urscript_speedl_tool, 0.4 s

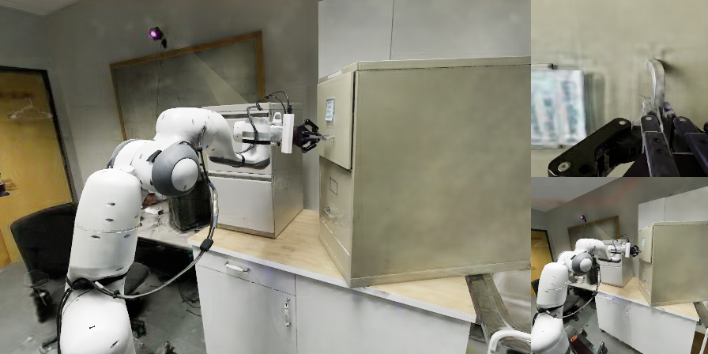R 223 106 1000, 99 12 10, -12 99 -1, 11. Camera 640, -1 24 97, 100 5 0

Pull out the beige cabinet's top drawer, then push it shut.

speedl(in_tool([-0.001, -0.003, 0.025, 0.00, 0.00, 0.00]), a=5)
rq_move(255)
